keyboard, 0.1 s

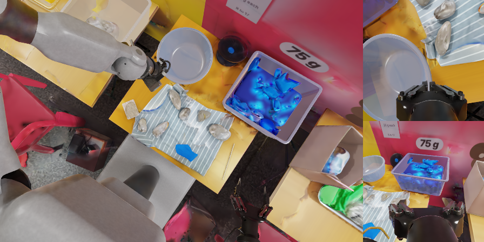R 238 741 -167, 26 58 77, 95 -1 -32, 88. L -73 897 270, 28 94 20, -77 34 -54, 4. Camera 972, 0 100 6, 100 0 0

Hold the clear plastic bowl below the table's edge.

L> d1 r9 x4
